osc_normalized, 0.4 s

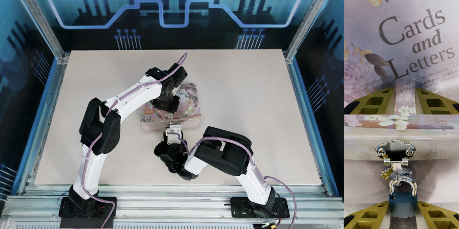R 301 4 20, 93 7 -35, 8 -100 2, 23. L 365 24 98, 16 -6 -99, -30 -95 1, 19. Camera -165 -5 967, 50 1 -86, 1 -100 -1

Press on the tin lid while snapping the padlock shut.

[0.015, 0.011, -0.002, -0.011, 0.009, 0.008, 1.00, 0.000, 0.000, 0.000, 0.006, -0.003, 0.008, 0.57]
